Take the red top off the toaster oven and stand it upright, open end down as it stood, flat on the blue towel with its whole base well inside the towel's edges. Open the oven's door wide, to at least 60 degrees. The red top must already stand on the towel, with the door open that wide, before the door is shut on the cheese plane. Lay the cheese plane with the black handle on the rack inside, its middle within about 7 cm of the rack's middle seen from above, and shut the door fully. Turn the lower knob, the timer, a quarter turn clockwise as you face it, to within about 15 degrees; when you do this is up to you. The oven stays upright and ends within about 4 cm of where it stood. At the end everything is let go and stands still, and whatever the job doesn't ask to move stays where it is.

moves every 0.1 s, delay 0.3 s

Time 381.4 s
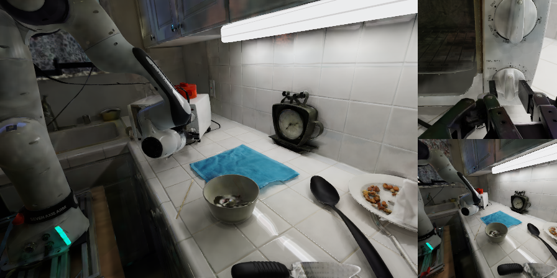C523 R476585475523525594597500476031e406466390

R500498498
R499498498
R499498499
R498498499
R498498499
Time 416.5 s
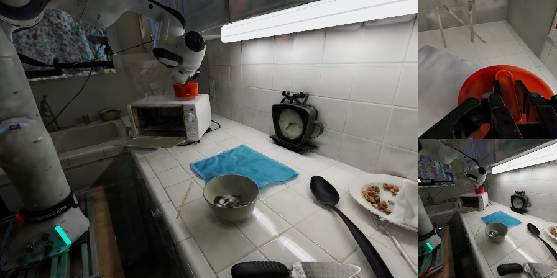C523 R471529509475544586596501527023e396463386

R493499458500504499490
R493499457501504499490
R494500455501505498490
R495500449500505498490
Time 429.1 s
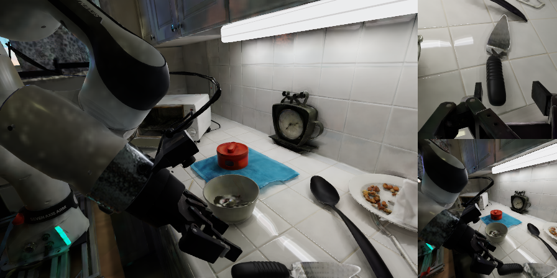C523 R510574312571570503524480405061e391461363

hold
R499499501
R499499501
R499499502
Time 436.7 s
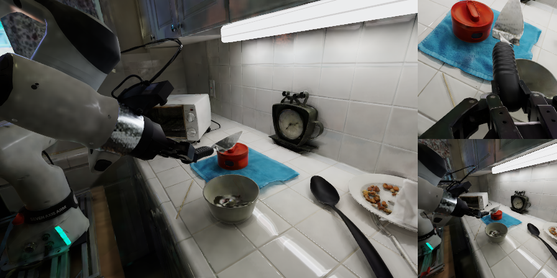C523 R489559363549563560583486447026e357463360

R479500538504486499490
R476499544505483499490
R482500534504488500490
R481500535504487500490
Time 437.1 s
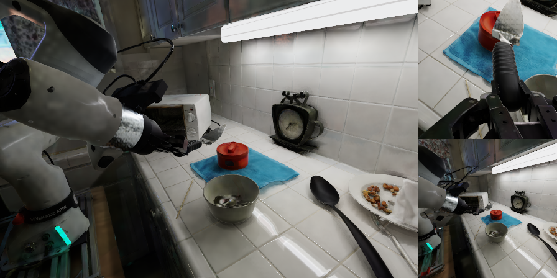C523 R482559373541561568590486458026e354464360

R478500537504486500490
R475500543505483500490
R473501545505482499490
R472502546505482499490
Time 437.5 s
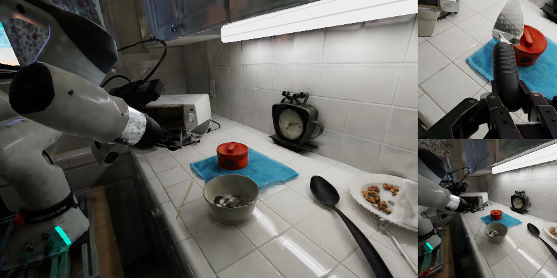C523 R476558382531558575595486471026e352465359

R471502544505482499490
R470503544505482500490
R470502544505481500490
R471503542504482500490
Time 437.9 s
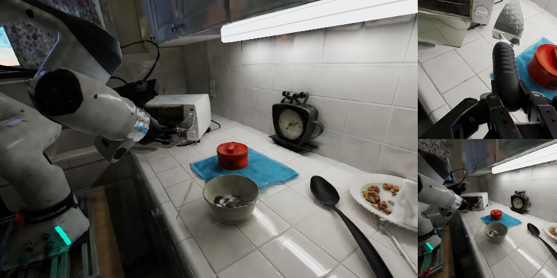C523 R468559394518555581598485489026e351466357

R471503542504482500490e512497496
R471504542504482500490e515496498
R471504543505482500490
R472506543505483500490
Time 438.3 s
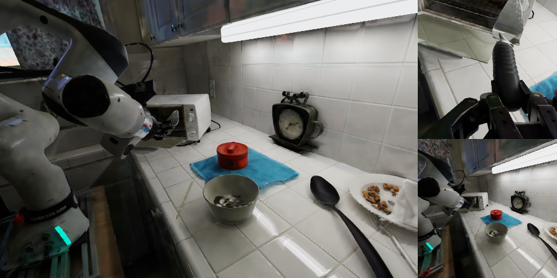C523 R459559406503553585599484507026e352466356

R473508544505484501490
R474510545505485501490
R481508536505488502490
R481511536505489502490
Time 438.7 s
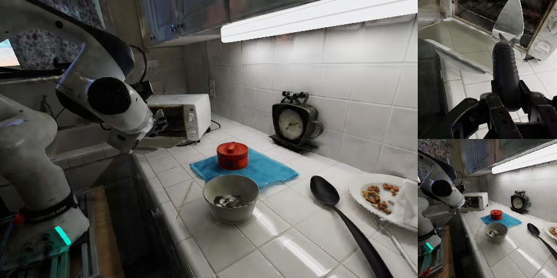C523 R449560417487551585595482525026e354466355

R480513537505490502490
R478515539505490502490
R482514534503492503490
R485514531503493502490
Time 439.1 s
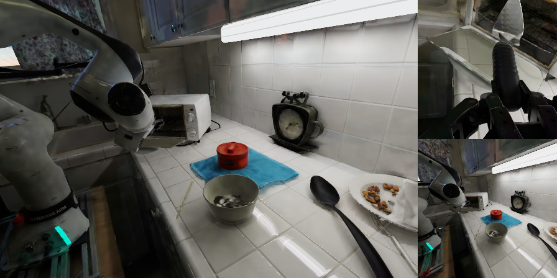C523 R441563427476549584591480537026e358464354

R489514527502495502490
R491514525502496502490
R493514522501497502490
R496513519
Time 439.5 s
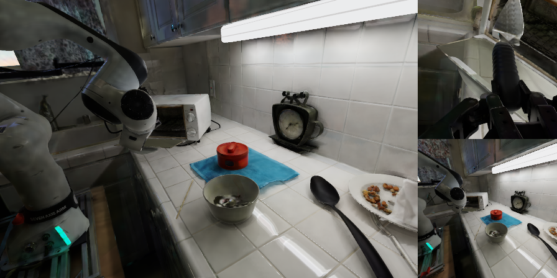C523 R434566436467547582586479546026e363463355

R498512517501499501490
R499511515
R499511514
R499511514500500501490e515496512
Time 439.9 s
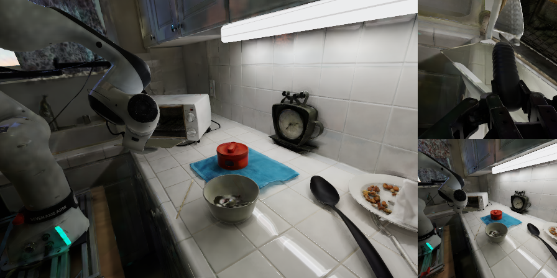C523 R430568440463546581584479550026e367462357

R499510514e515496512
R500510512
R503508508
R506507505
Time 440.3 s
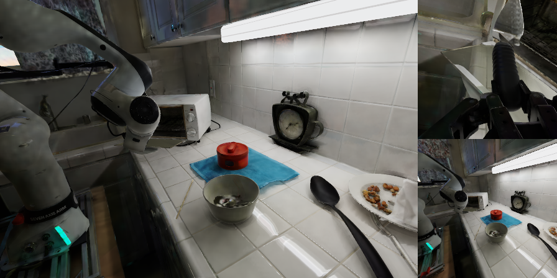C523 R428569443461545580582478552026e369462358

R507506504
R507505504
R507505504
R505505504
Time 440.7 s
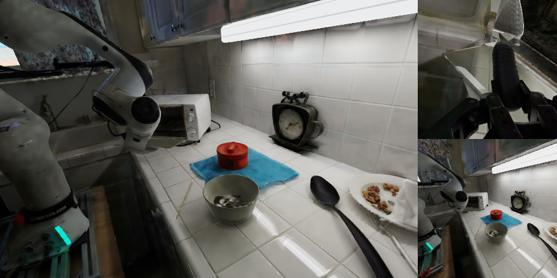C523 R427570444460545580582479554026e369461359

R503504503
R502502503
R501500502
R501499502
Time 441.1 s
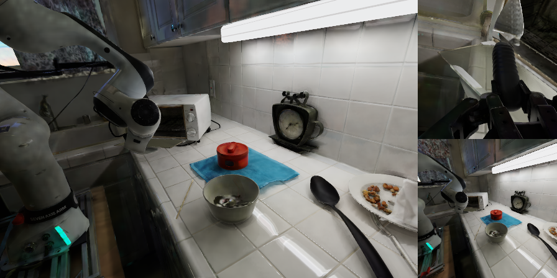C523 R429571445462545581583479551026e371461360

R501498502
R500499502
hold
hold
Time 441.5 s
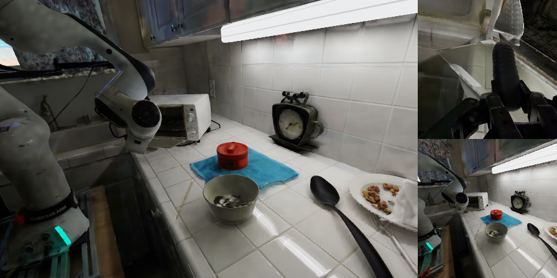C523 R429572445462545581583479551026e372461361

hold
hold
hold
R504501514
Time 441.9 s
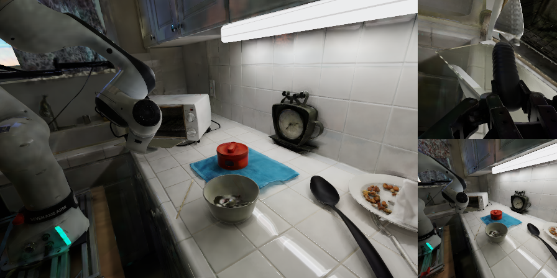C523 R429572446461545581583479551026e372461361

R508502528501502501490
R508503529
R509506535
R511507538500500500490
R511507533
R511507535500500500490
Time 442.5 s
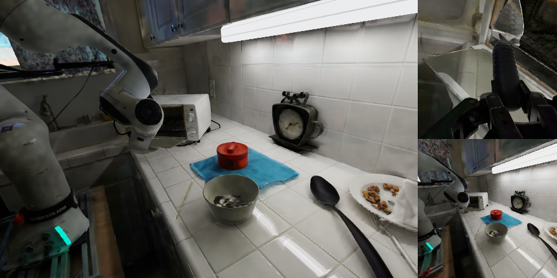C523 R430571452463544582585479549026e375460363

R513508538
R511506531
R512507534
R513507537
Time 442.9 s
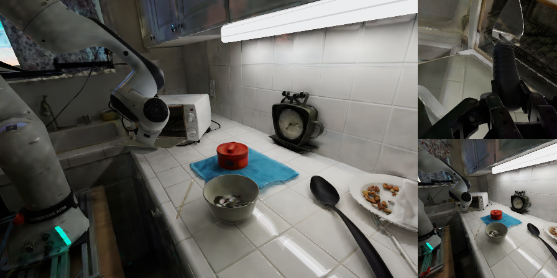C523 R433572463464543583585480548026e382460369

R515506541501498499490
R515507543501497499490
R512507532500497499490
R512508529
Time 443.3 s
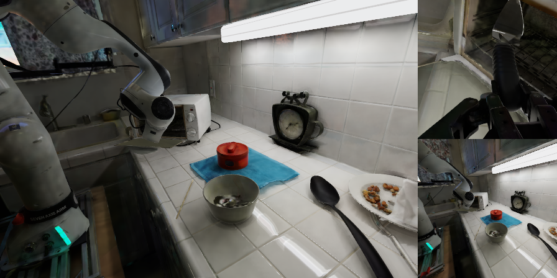C523 R435573474463543583585480548026e388460375

R511507526
R511505524500498499490
R509504521
R509504517
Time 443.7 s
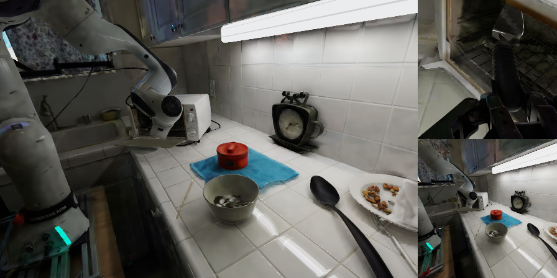C523 R437575483461543582584480550026e393462383

R508504514
R507504512
R506503508
R505503507
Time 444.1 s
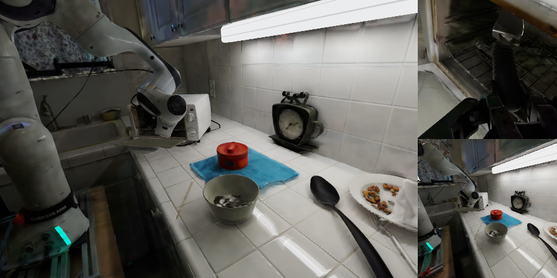C523 R439576490460543581583480552026e397463388

R505503507
R505504508
R505503507
R504502504
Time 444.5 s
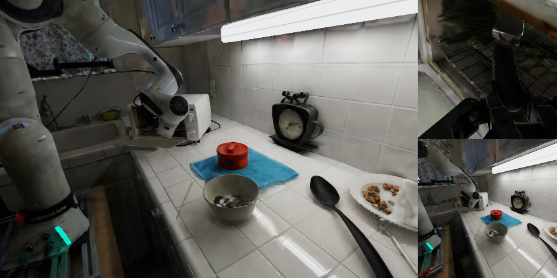C523 R440577493460543581583480552026e399464390

R504501502
R504500500
R504499500
R503499499
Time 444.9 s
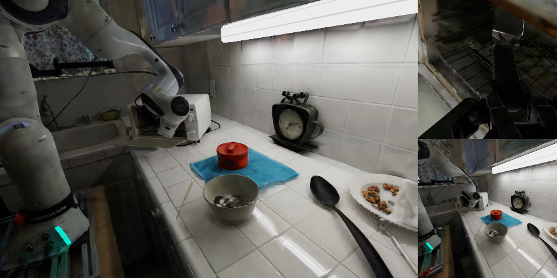C523 R440578495460543581583480552026e400465392

R503499499
R502499499
hold
hold
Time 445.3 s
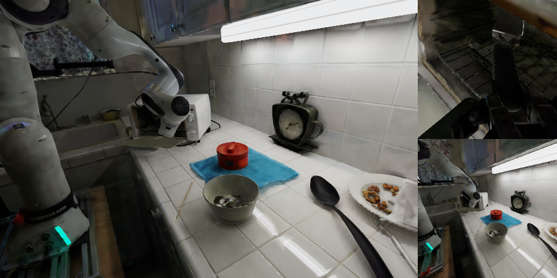C523 R441578495460543581583480552026e400465392

hold
R501499499501500500517
R500499499501500500517
R500500499500500500517
R499500499500500500510
R498500499
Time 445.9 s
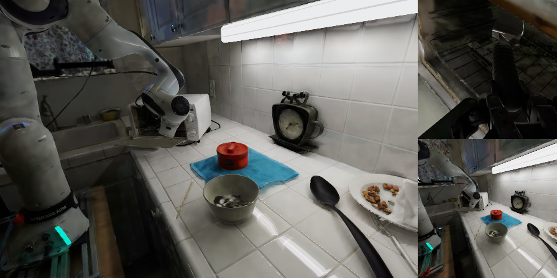C523 R441578495460543581583479552030e400465392

R498500499
R498500499
hold
hold
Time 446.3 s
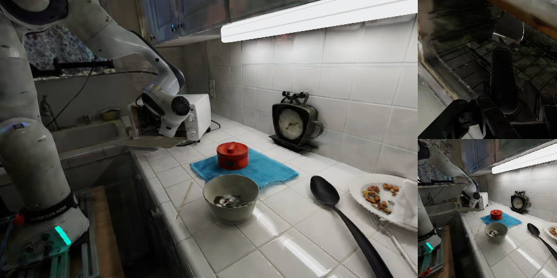C523 R442578495461543581583479551043e400465392

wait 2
R500496492
R501492485
R501489476
R500487469
R497485460
R493484454
R494485449502497496486
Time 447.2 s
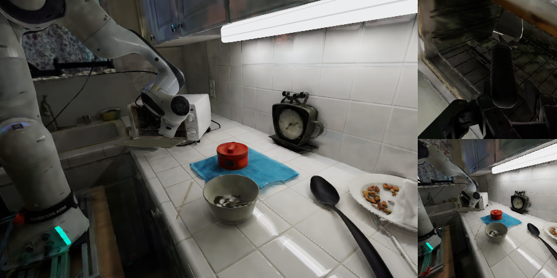C523 R443577492462543582584479551043e399464390

R495487447504497491486
R495489455505497489490
R496491455506496485500
R498493454507495482500
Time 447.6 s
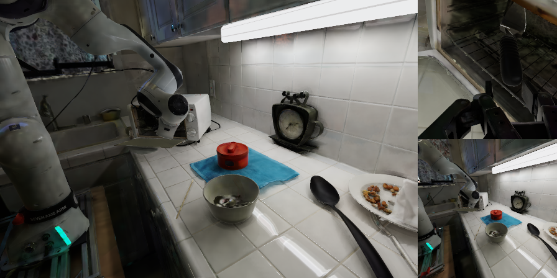C523 R444575481463545581583476551035e395462383

R498494463505496485500
R501495461505496483500
R502495458506496481500
R502496466504497484500
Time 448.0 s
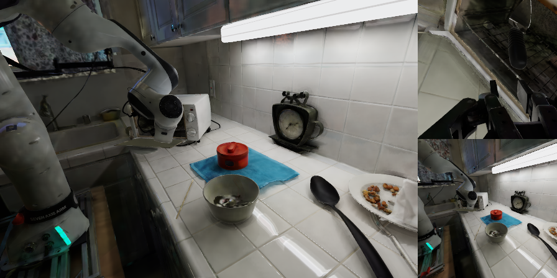C523 R445575468468546583577461551029e390460376

R503497461505497483500
R504497458505497480500
R503498466504497483500
R504498462505498482500
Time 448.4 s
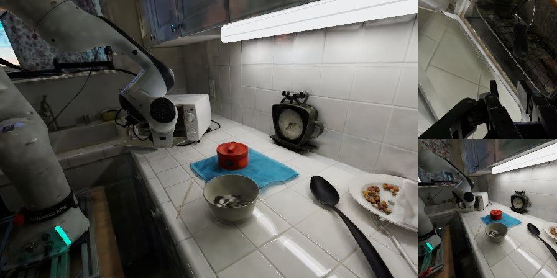C523 R447574458473546585567446551029e385460370

R504498459505497480500
R503498466504497484500
R503501468505497482500
R501503472505497480500
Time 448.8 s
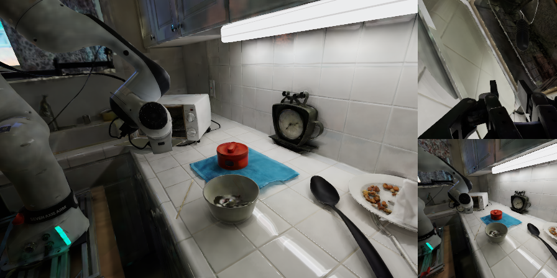C523 R449574447479546586555433549029e381460366

R500504478504497484500
R499509483504497483500
R499511487504497483500
R499513490505497483500
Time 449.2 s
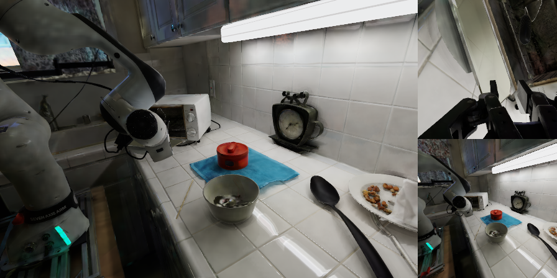C523 R451576438486545588541421546029e378460363

R501510493504499489500
R502511495503500491500
R503511496502499492500
R503511497502499491500
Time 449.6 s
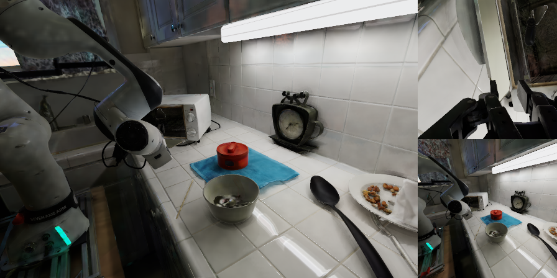C523 R450578435490543590526414544029e378460362

R503512497503499491500
R503512497503499491500
R503512497503499492500
R502509498502499495500
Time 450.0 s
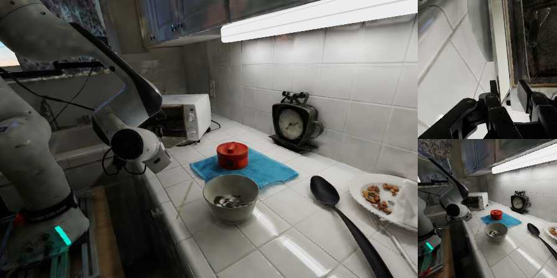C523 R449581434493541591518411542029e380460363

R502505500502500497500
R502501501
R502499502
R502499502
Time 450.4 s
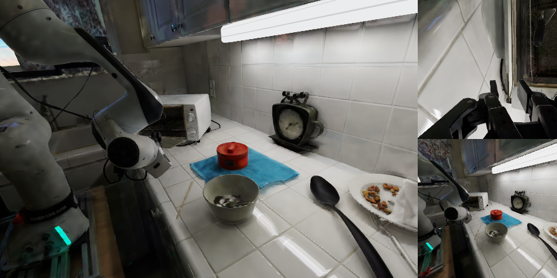C523 R450584433496541591511409541029e382460364

R502499501
R501499501
hold
hold
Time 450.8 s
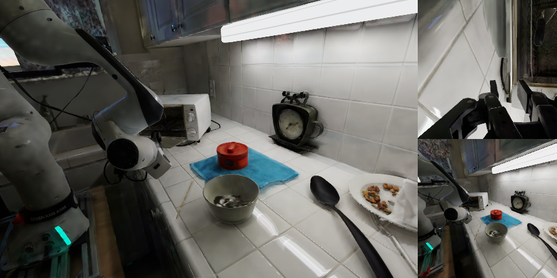C523 R450584433497540591510409541029e383460364

hold
R502500501
R502500501
R502500500
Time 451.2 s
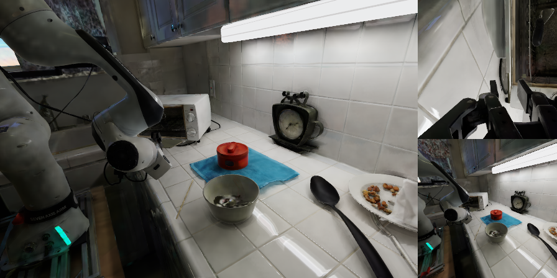C523 R450584433496539592510409539029e384460364

hold
hold
hold
hold
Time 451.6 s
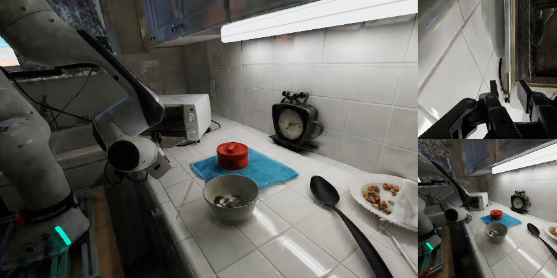C523 R450584433496539592510409539029e384460364

hold
R502502508
R504503516
R506506524
R506508528
R507511529
R507512528
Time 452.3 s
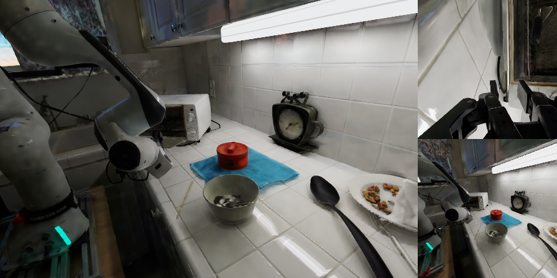C523 R451584435497538592510408538029e385460365

R506510519497499500500
R504508511497499500500
R503501505495499500500
R502494503494500501500
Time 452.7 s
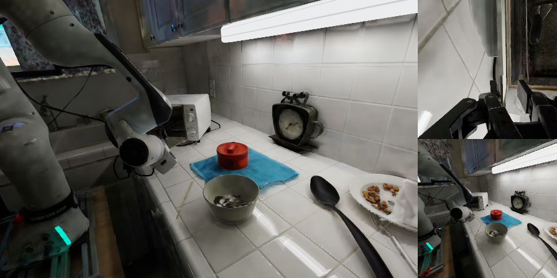C523 R453585443496537593510408537029e390461369

R502485504491500502500
R501476506488500503500
R501466510486500503500
R502460513486501503500
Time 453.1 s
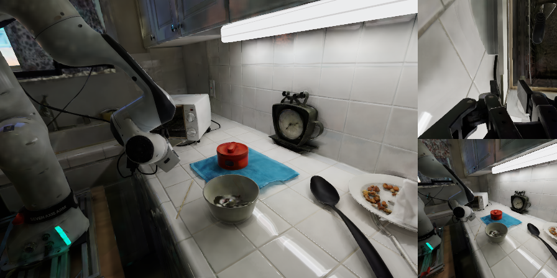C523 R454586446495539592510409539029e391461371

R503458516485502502500
R503459516485502502500
R503463517485502502500
R504467517486502502500
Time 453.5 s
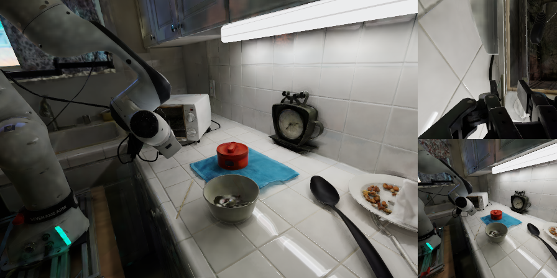C523 R455579449492549587513414550029e383460367

R506471518485503502500
R507473520485503502500
R509474523484503502500
R510474525484503502500
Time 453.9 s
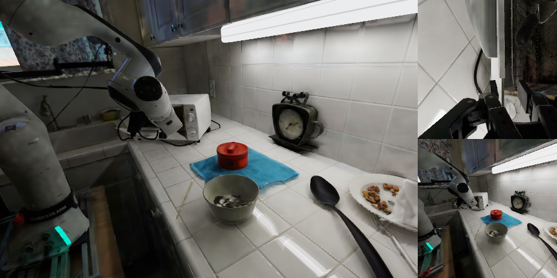C523 R455569455490560580514422560029e375460363

R511476527484503502500
R514478528485503502500
R515483529485503502500
R516486529485503502500
